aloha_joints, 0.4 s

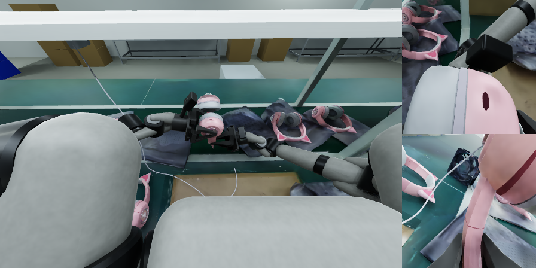R joints -22 48 -49 -98 23 -49 -51, 396 16 162, -16 99 1, 86 14 50, 13. L joints -28 81 -44 -136 50 -9 -43, 387 23 250, 3 -98 -21, -100 -3 -2, 62. Torso joints 561. Base. Camera 65 62 552, 69 0 -72, 0 -100 0
[-0.482, 1.409, -0.769, -2.370, 0.879, -0.153, -0.746, 0.69, -0.380, 0.837, -0.856, -1.709, 0.397, -0.855, -0.888, 0.15, 0.561, 0.000, 0.000, 0.000]

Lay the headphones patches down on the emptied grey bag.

[-0.497, 1.410, -0.766, -2.365, 0.882, -0.157, -0.759, 0.51, -0.379, 0.834, -0.855, -1.707, 0.403, -0.854, -0.886, 0.00, 0.561, 0.000, 0.000, 0.000]
